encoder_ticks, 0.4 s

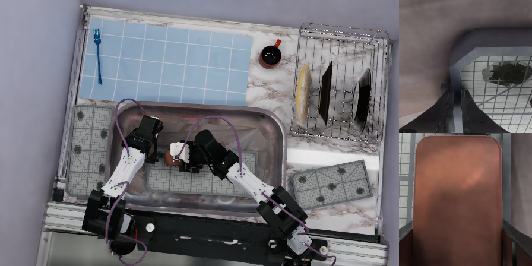R joints 50 119 74 1 -36 -31, 252 137 38, -9 82 -56, 99 10 -2, 53. L joints -13 92 53 -46 0 -15, 241 251 28, 9 0 -100, 7 -100 0, 7. Camera 148 55 1505, 14 2 -99, 13 -99 0
2620,3406,2889,2057,1639,1700,53,1905,3100,2656,1529,2043,1873,7

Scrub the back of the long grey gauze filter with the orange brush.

2629,3417,2897,2041,1664,1713,13,1910,3111,2635,1554,2052,1877,0
